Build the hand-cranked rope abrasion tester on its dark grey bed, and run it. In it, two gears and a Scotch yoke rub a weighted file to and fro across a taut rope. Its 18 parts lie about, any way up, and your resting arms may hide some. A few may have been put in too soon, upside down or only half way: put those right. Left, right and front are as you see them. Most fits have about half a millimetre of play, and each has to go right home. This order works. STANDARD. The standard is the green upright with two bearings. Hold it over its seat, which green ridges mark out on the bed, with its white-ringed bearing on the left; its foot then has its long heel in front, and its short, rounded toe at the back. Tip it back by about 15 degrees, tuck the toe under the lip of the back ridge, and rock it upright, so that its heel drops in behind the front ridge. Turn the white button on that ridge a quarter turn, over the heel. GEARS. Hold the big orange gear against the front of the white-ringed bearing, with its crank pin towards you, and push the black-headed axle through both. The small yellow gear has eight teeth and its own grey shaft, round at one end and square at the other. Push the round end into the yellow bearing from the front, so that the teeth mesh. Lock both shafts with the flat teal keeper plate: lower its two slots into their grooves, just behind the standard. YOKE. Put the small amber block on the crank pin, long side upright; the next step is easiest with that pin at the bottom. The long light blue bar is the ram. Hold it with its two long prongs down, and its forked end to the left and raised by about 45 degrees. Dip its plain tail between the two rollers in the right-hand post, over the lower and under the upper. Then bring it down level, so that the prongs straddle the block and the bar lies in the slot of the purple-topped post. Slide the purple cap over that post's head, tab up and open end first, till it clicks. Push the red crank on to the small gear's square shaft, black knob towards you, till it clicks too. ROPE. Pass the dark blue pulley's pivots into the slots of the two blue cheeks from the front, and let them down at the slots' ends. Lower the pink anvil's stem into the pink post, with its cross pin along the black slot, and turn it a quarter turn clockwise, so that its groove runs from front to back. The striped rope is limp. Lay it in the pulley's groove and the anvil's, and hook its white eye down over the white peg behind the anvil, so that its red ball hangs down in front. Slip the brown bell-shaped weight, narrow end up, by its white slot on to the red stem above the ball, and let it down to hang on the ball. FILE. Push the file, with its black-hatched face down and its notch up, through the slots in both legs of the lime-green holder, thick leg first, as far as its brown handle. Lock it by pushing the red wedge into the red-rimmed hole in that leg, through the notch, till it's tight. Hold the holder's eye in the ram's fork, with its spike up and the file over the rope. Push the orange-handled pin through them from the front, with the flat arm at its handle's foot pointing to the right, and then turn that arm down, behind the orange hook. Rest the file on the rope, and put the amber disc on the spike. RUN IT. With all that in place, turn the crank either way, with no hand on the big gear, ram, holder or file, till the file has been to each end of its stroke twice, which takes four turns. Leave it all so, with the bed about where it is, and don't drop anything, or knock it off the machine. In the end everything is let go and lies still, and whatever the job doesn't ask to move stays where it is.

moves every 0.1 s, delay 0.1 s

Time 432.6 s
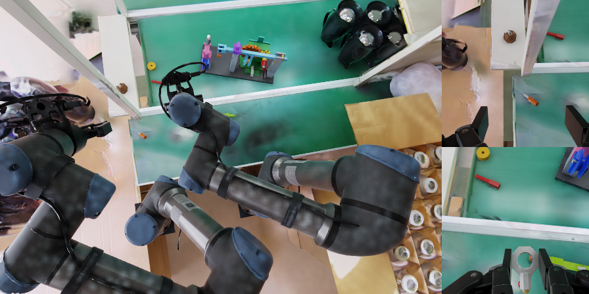C580 R477689331493589544598498521029 L413656289494588546598497518078

R526504575504524502490
R526504574503520501490
R524504570503517501490
R522504562502511501490
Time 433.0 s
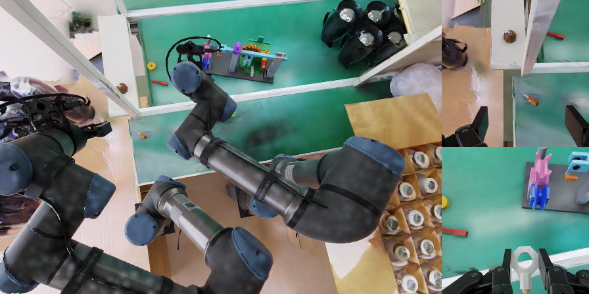C580 R485690354502587549600499497029 L413656289494588546598497518078

R520504556501507501490
R517503544
R513503537
R509502525
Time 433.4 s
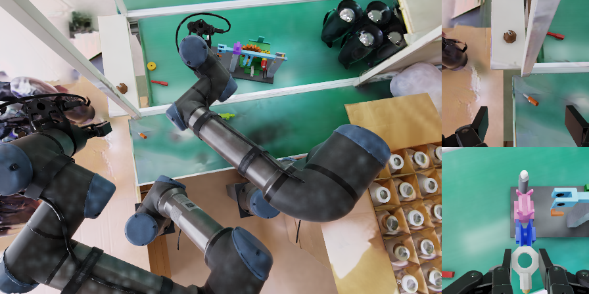C580 R493691375506587549599500489029 L413656289494588546598497518078

R506502519
R504501511
R502501507
R500500503
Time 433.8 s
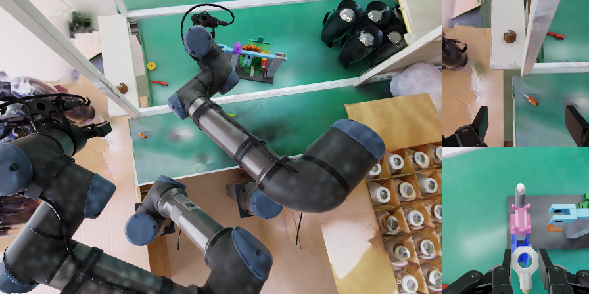C580 R495692380506587549599500488029 L413656289494588546598497518078

hold
hold
hold
hold
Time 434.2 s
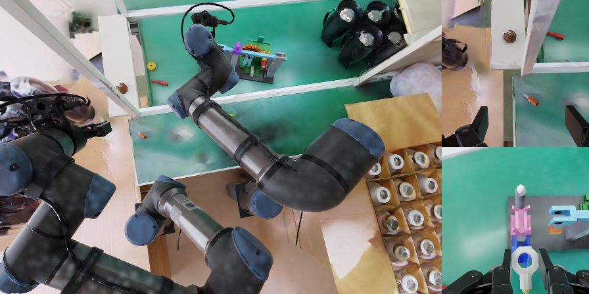C580 R494692380506587549599500489029 L413656289494588546598497518078

hold
hold
hold
hold
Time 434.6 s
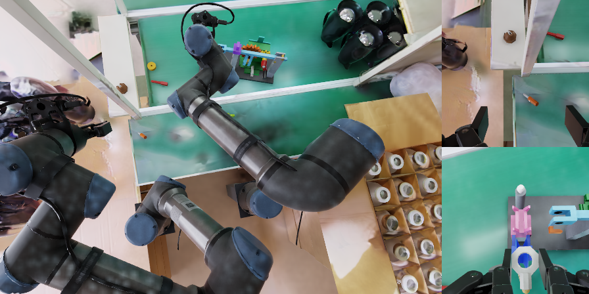C580 R494692380506587549599500489029 L413656289494588546598497518078

hold
hold
hold
hold
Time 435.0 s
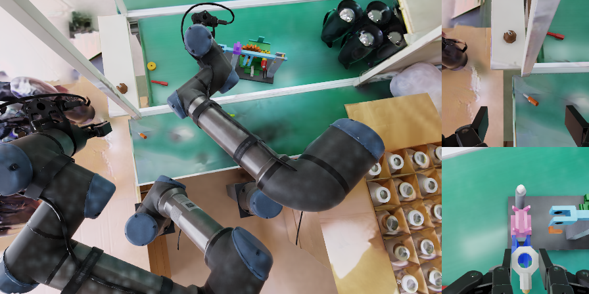C580 R494692380506587549599500489029 L413656289494588546598497518078

hold
hold
hold
hold
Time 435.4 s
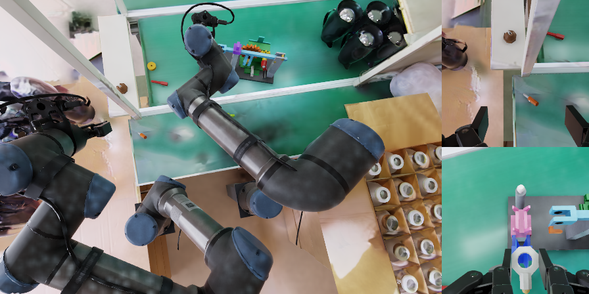C580 R494692380506587549599500489029 L413656289494588546598497518078

hold
hold
hold
hold
